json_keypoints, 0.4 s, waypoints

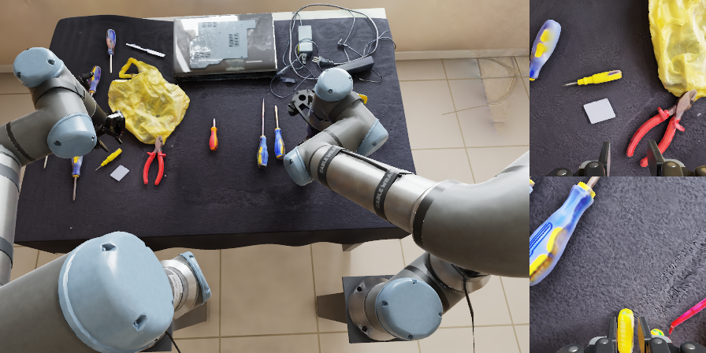R 451 -178 35, 0 0 -100, 62 -79 0, 22. L 427 369 153, 0 0 -100, 53 -85 0, 36. Camera 23 -15 953, 35 -1 -94, -4 -100 0
{"right": {"points": [451.3, -178.0, 155.4, 437.9, -161.1, 35.4, 464.0, -194.2, 35.3]}, "left": {"points": [426.5, 369.0, 272.9, 441.9, 345.6, 152.9, 412.0, 393.0, 152.9]}}

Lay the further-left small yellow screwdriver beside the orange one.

{"right": {"points": [451.0, -177.2, 136.8, 444.4, -168.9, 16.8, 456.8, -184.6, 16.7]}, "left": {"points": [426.5, 368.9, 272.8, 441.9, 345.5, 152.8, 412.0, 392.8, 152.8]}}
